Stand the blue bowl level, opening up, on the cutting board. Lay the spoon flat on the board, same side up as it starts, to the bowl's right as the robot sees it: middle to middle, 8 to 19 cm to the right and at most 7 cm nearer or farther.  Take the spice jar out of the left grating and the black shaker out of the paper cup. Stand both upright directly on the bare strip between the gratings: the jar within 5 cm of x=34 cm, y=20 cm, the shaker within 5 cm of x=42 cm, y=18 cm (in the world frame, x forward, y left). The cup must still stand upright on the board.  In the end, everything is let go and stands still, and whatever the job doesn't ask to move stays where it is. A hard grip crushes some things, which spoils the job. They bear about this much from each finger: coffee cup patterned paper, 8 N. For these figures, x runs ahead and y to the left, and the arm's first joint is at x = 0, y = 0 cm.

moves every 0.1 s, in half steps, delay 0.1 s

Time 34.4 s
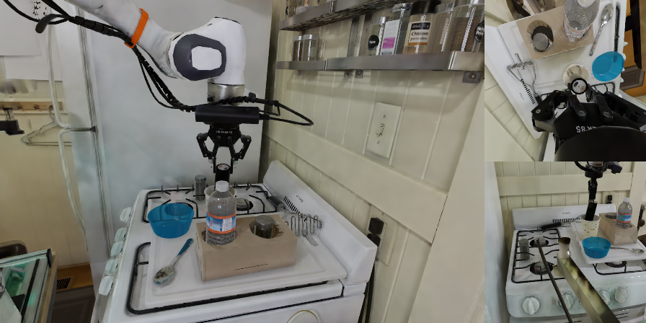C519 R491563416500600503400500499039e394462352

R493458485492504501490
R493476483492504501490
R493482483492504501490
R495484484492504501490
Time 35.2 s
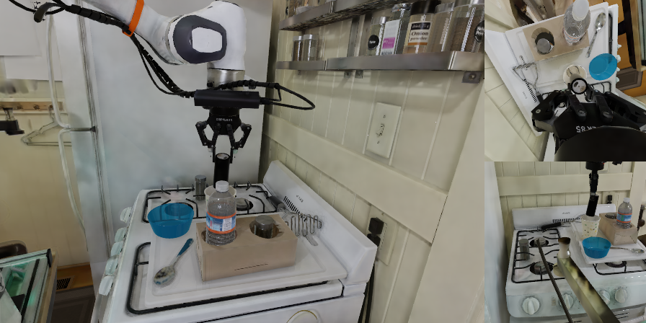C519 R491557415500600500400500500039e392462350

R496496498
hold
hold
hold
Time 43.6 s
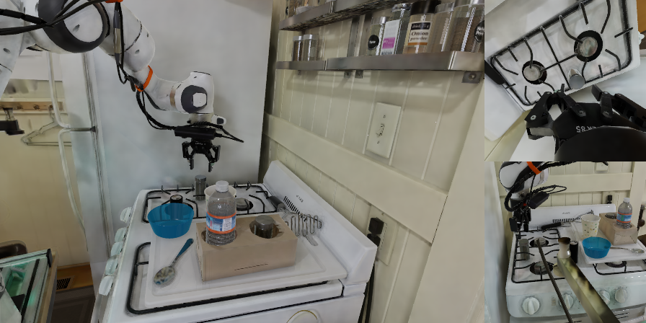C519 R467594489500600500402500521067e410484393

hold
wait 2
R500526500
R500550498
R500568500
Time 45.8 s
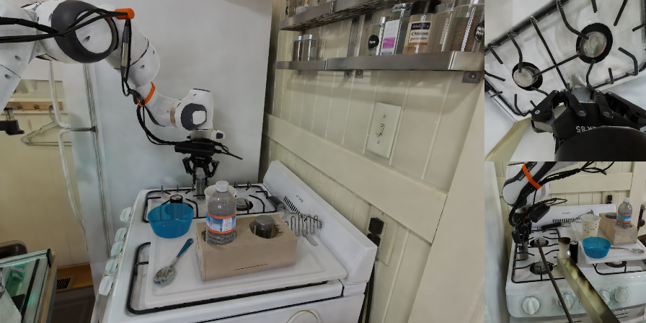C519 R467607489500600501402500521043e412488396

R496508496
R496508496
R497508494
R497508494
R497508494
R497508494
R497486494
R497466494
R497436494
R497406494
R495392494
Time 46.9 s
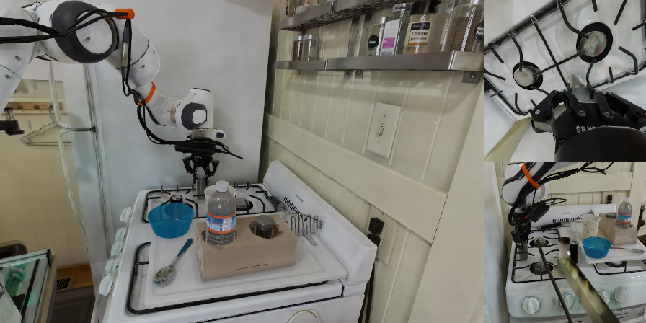C519 R467606489500600500402500521043e412488396

R495388492
R495410488
R495436486
R493456483
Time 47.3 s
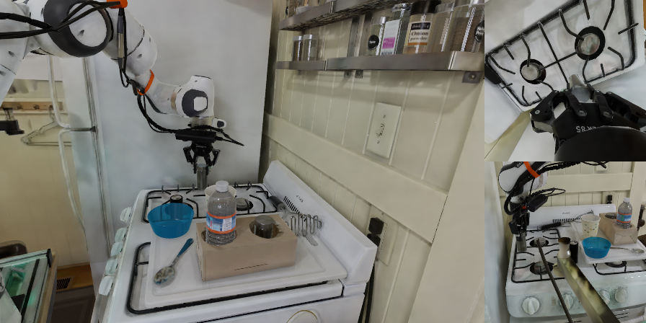C519 R468596490500600500402500521043e410485394

R493466483
R493468483
R493468483
R495470486
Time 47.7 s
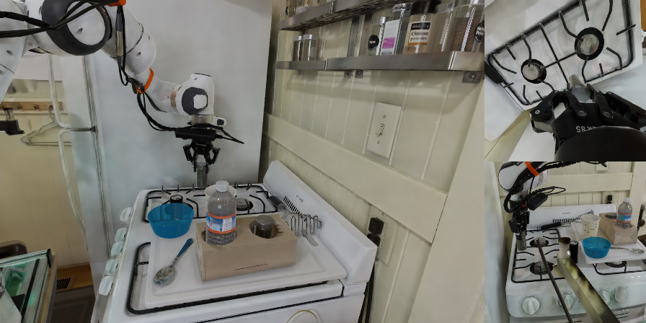C519 R467595490500600500402500521043e410485393

R497476488
R497486490
R499498490
R499506492
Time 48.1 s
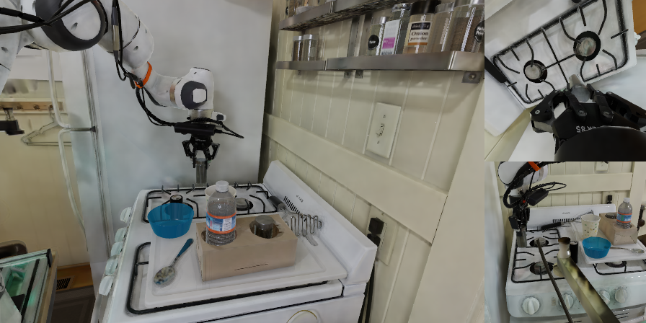C519 R467591489500600500402500521043e409483392

R500508496
R502504500
R504502502
R504500504
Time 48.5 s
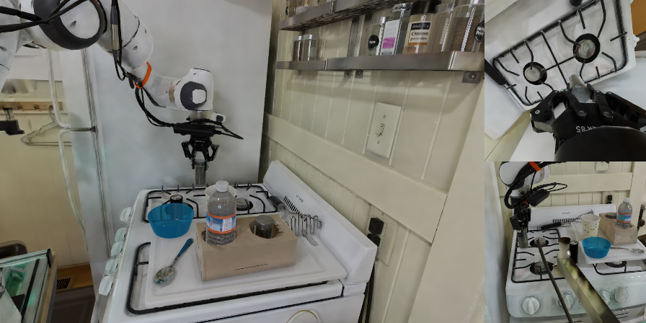C519 R467591488499600499402500521043e409482391

R504500504
R504500504
R504500504
R503500506
R502500504
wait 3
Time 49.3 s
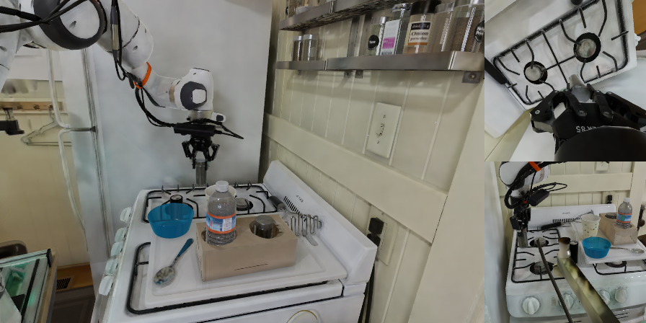C519 R467591488500600500402500521043e409482391

hold
R484496475500490500490
R468492449500482500490
R442484409500468500490
R420476377500456502490
R405468351500448502490
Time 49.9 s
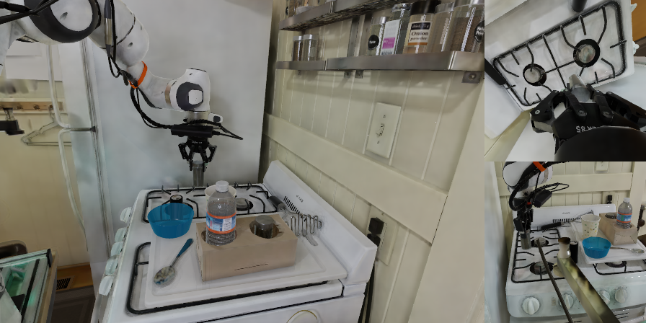C519 R465592484501600499401501516043e407480389

R398466337502446502490
R396470330502448500490
R397478328504450500490
R403492329504452500490
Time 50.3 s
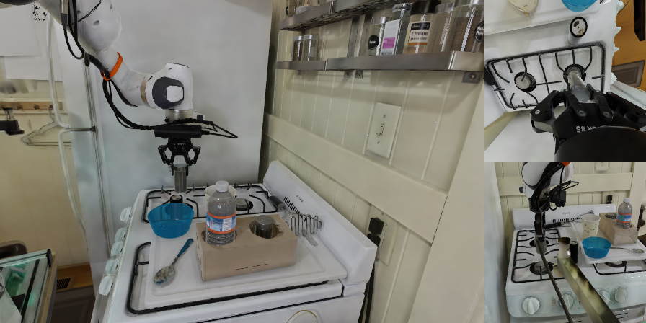C519 R451588462500600497401500490043e397468372

R410502330506452501490
R424516337506454503490
R435524344508454503490
R456530378508464503490
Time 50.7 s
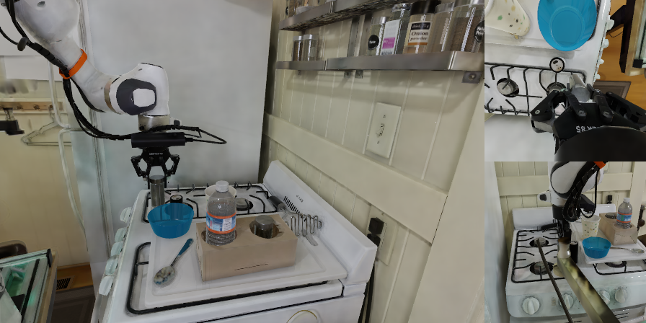C519 R439591437501600496405499467043e385462355

R472530409508472503490
R486530449508482503490
R498530474508486503490
R507532493508492503490
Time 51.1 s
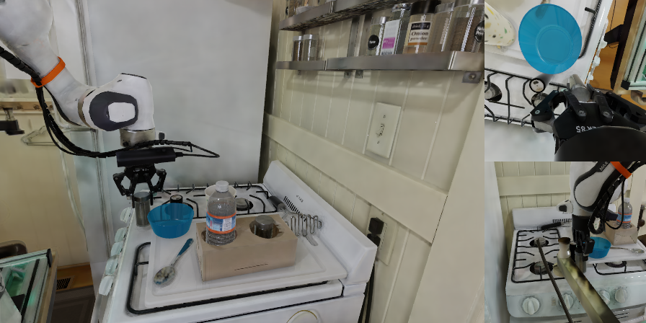C519 R434597423501600497410499456043e380461346

R512534501506494503490
R511524507504496502490
R511516511504496502490
R509508511
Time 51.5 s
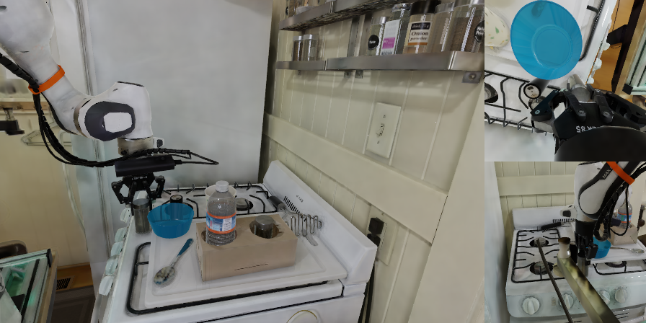C519 R434601421502600499411501454043e381461347

R509508509
R507508509
R507508509
R507508507
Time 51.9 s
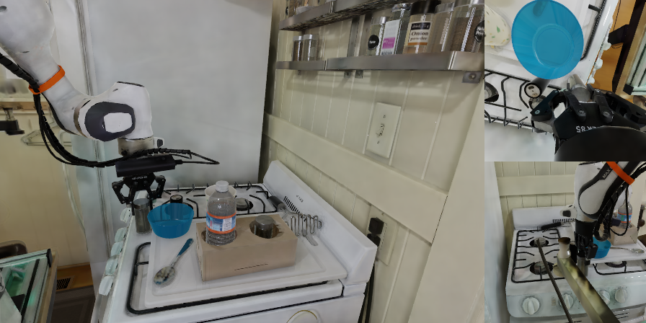C519 R434601421502600500411501454043e381461347

R505508506
R505508506
R505508506
R506508505
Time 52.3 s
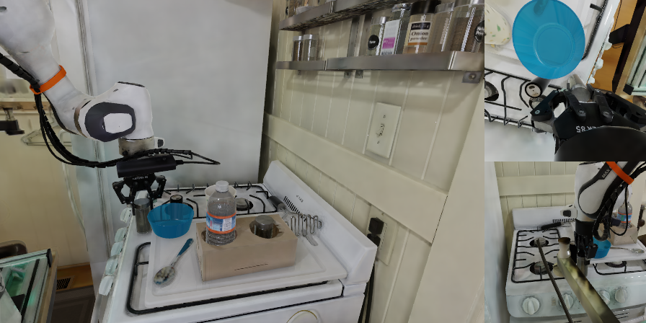C519 R435601421501600500412501453043e381461347

R506508505
R506508505
R506508505
R506508505
R506508505
R506508505
R502504500500500504520
R498502498500500504520
R498470498500500504520
R498438498500500502515
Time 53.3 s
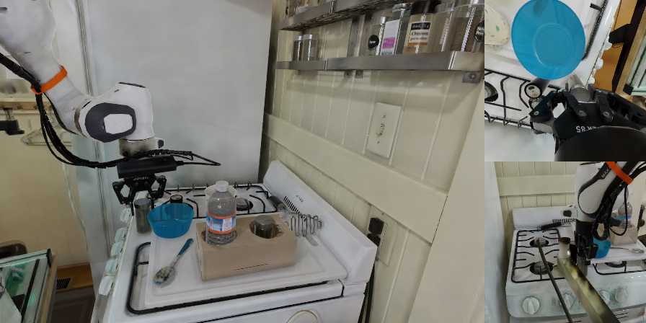C519 R435602421501600500412501453053e381461347

R502394500500500502529
R504358500500500502523
R514326501500500500521
R520308502500498500511
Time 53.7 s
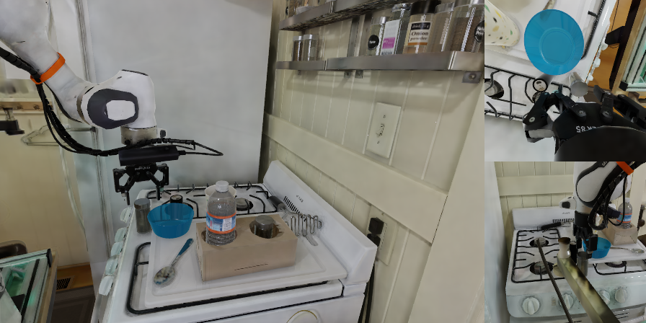C519 R436592422500600500412500453079e377461342

R522326498
R520352496
R511404491
R503446488
